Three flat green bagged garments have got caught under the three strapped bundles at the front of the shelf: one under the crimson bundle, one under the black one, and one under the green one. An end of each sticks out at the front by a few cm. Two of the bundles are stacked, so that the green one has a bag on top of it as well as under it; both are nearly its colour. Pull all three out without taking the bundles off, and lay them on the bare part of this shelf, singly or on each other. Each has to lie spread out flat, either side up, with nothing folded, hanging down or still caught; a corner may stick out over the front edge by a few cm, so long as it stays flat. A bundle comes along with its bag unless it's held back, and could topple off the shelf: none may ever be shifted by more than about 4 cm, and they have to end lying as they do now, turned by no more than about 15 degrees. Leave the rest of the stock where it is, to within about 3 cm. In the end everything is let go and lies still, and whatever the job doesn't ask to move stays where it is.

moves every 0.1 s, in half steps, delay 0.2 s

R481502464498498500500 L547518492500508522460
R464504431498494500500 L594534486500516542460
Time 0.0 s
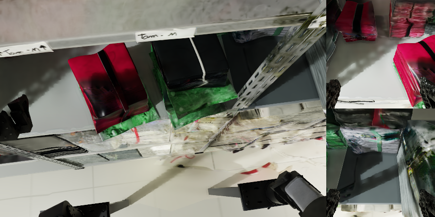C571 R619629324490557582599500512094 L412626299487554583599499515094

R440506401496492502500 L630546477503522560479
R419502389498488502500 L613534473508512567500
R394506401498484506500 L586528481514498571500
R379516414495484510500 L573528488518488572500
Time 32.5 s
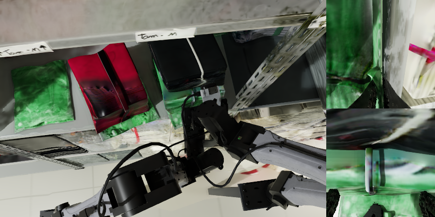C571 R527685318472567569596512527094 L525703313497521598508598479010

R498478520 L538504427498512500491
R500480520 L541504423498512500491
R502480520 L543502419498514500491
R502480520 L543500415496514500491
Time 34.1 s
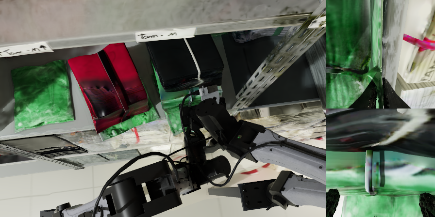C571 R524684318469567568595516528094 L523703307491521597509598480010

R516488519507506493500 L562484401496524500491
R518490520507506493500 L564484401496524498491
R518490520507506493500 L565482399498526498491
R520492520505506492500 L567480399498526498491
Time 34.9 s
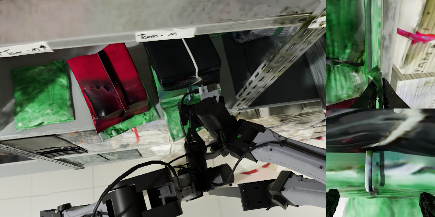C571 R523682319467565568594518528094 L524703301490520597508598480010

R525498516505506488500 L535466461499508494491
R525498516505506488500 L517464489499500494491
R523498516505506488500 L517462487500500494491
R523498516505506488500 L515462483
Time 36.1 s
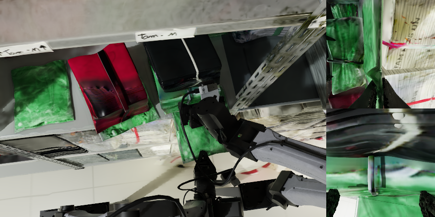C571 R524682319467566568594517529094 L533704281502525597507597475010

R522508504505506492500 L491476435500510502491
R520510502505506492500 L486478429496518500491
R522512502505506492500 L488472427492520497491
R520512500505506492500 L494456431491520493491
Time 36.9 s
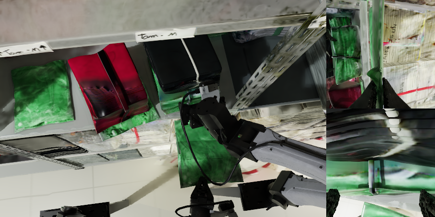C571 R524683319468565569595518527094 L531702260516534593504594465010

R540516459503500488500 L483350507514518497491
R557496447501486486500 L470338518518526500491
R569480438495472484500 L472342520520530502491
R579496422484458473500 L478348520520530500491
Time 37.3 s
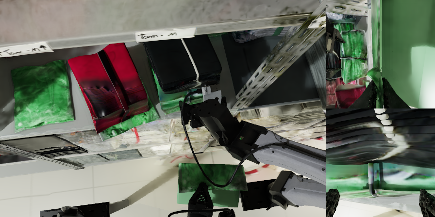C571 R525679319467560573594521526094 L529689256524536590504592462010

R584544405469446457500 L482348523520528500491
R576584388458436446500 L480350522518530500491
R566594379453430444500 L476354522518530500491
R541606389450440452500 L485394515516522501491
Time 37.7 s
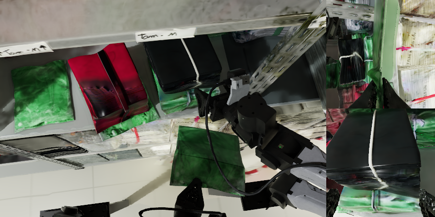C571 R534655320457542580590523536094 L523670259538532587499594466010

R517612397449452460500 L497428510514512501491
R502626406449462466500 L507464507510506503491
R503626414451470468500 L505478506508502503491
R506616422454474472500 L503476508506500499491
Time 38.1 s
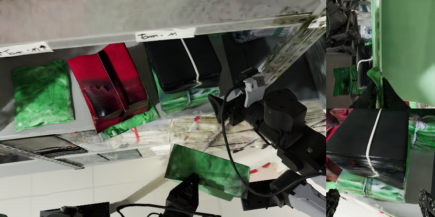C571 R540652316451548573586514549094 L520656260547528584496595470010

R506612424456478474500 L501476508506498497491
R510608431456480476500 L501478506504498496491
R513600439460486477500 L500482504
R516590447464492479500 L498484504502498494491
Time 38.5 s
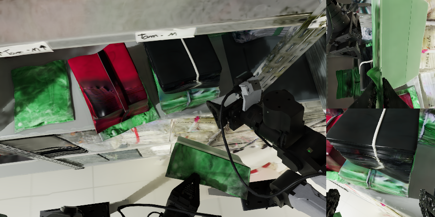C571 R539656313448552567583513555094 L521656260548527583493596472010

R520572457471496482500 L498484504500496494491
R517554465477498484500 L498486504
R514536475483500489500 L496488504
R511526483489500491500 L498490502
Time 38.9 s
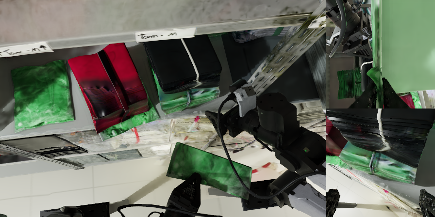C571 R540663309448561559581514557094 L521655261548527583494596473010

R511518489493502493500 L498492500
R506510495494502496500 L500494500
R504506496 L502496498
hold
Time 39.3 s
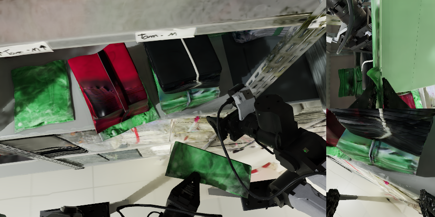C571 R541667306450566555581514557094 L520654261547526584495596474010

R502498504
R502496504
R502496504
R502496504
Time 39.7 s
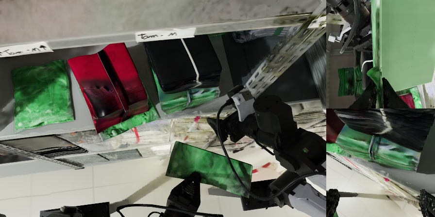C571 R541668305450568554581514557094 L521653261547525584497596473010

R502496504
R500496504
R500496504
R500496504
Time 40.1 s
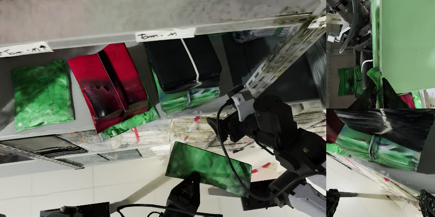C571 R541668305450568554581514557094 L520654261547526584496596473010

R500496504
R500496504
R500496504
R500496504
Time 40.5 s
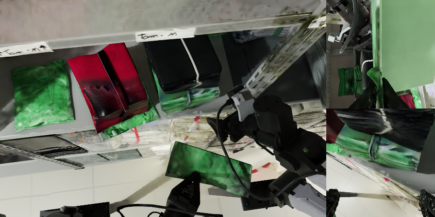C571 R541668305450568554581514557094 L520654261547526584496596473010

R500494504
R500494502
R500494502
R500494502 L471460506504502500491
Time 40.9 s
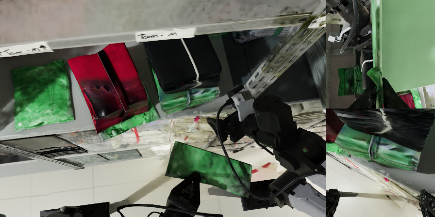C571 R541668305451568554581514557094 L520654261547526584496596473010

R500494502 L443420509506504500491
R500494502 L418384515508504501491
R498494502 L406374518510506501491
R498494502 L399394530511504509491
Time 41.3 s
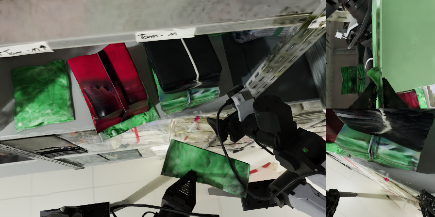C571 R541668305451568554581514557094 L516646262548524584498597474010

R498496502 L390420541513502517491
R500496502 L383446554510500523491
R498496502 L381458560510500523491
R498496502 L380476568508502521491
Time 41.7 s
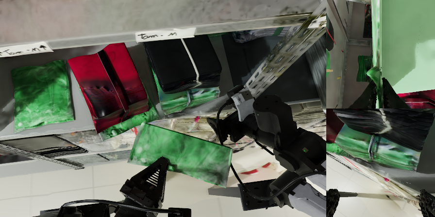C571 R541668305451568554581514557094 L498625268547516587506598479010

R498496502 L384486571506504519491
R500496502 L392496571506508519491
R500496502 L408504569504516518491
L424510566503524516491
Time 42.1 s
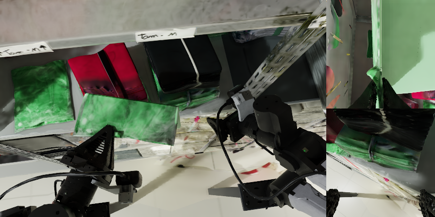C571 R541668305451568554581514557094 L470616283533512594508598485010

L439508563501534512491
L437502563503534506491
L424496572508530505491
L418486573514526503491
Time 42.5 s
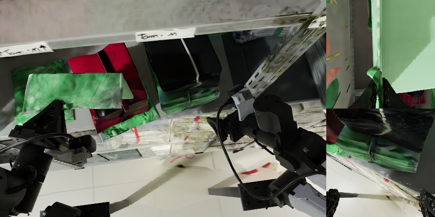C571 R541668306450568554581514557094 L444616295516515597504599484010

L424472568520524506491
L421466560523516510491
L403460558523504514491
L385464557521492516491
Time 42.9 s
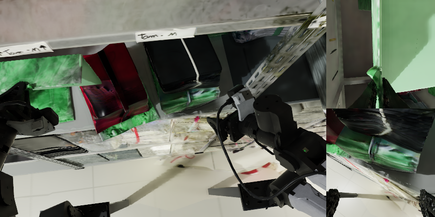C571 R541667306450568554581514557094 L422622308510521597508597479010

L377466558521486516491
L376476562519484516491
L376488568515484515491
L395510578513486515491
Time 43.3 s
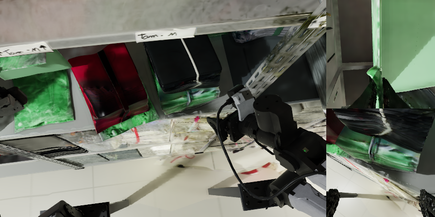C571 R541667306450568554581514557094 L402623316499520598510598480010

L411524585511488515491
L436540589511496515491
L454546595509500513491
L470546596511504515491
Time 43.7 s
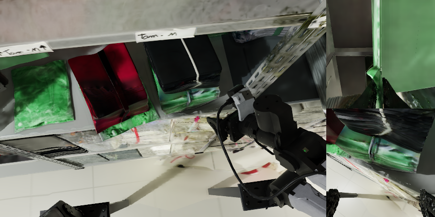C571 R541667306450568554581514557094 L381631329487521597512597481010

L480544599511506515491
L485550579511506513491
L489560563509506511491
L502562518507506511491
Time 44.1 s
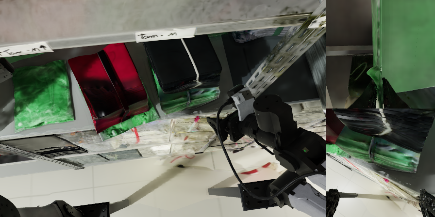C571 R541667306450568554581514557094 L375645343485524596512597478010

L515566485505508508491
L528570450501508508491
L536580433498510504491
L539574417496510504491
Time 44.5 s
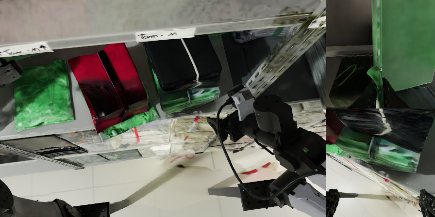C571 R541667306450568554581514557094 L374657346484525595512596476010

L540568407496510504491
L546580404494512501491
L548572408498514504491
L547564416503516506491
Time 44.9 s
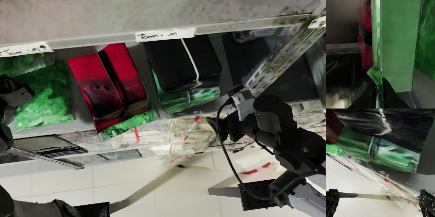C571 R541667306450568554581514557094 L377672333483532593514594470010

L549562418505516506491
L549574418504514504491
L549584420502514502491
L543574437502514502491
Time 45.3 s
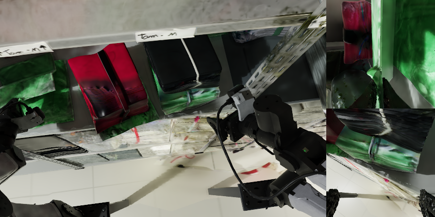C571 R541667306450568554581514557094 L382684318483535592514593467010

L540554451502516504491
L536520475507518507491
L533504487508516505491
L535502491506516502491
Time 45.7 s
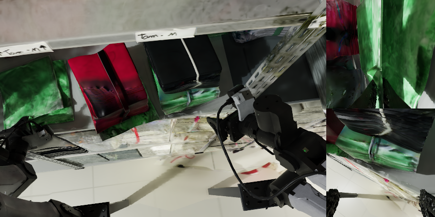C571 R541667306450568554581514557094 L384697309483539591515592464010

L535506489504516498491
L537510489502514498491
L537512487500514496491
L533512491500514496491
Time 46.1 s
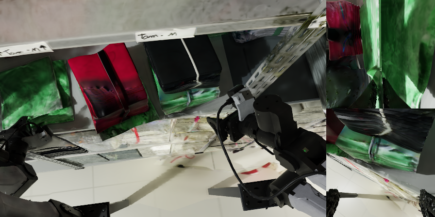C571 R541667306450568554581514557094 L384696309483536592512593466010

L524506496500512496491
L514502499502508498491
L510502499
L504502498
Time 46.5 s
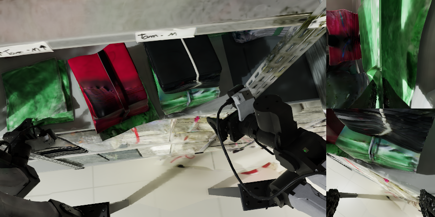C571 R541667306450568554581514557094 L387697307487536592511593465010

hold
hold
hold
hold
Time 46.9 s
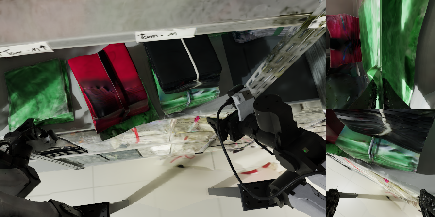C571 R541667306450568554581514557094 L388697307490535593511593466010

L498500500498498498523
L498500500498498500523
L498500500498498500517
hold
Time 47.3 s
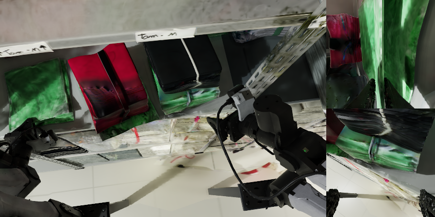C571 R541667306450568554581514557094 L388697307490535593511593466022

hold
hold
L506500474498494498500
L512500451498490500500
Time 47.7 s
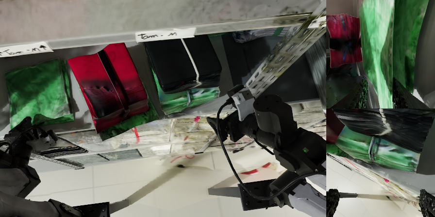C571 R541667306450568554581514557094 L388697307490535593511593466031

L524478434498490500500
L527448436502490502500
L532402458504496504500
L542390473
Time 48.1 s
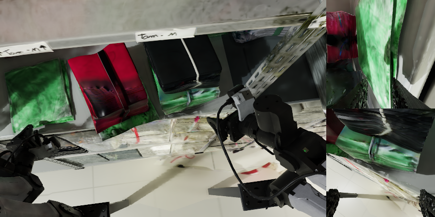C571 R541667306450568554581514557094 L391695300485537592513593465031

L558402479489504485500
L566426479478504472500
L584450481473500466500
L598460476471496465500
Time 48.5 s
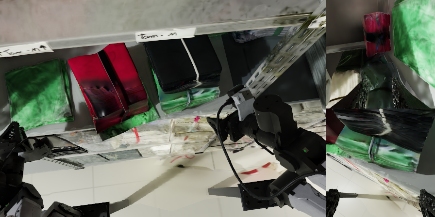C571 R541667306450568554581514557094 L395668296481523595498597476031

R456496494494502501500 L616476476472494470500
R415490489486506503500 L617482474476488474500
R381486488480510504500 L615494473480482480500
R378492494476520504500 L603498472481472486500
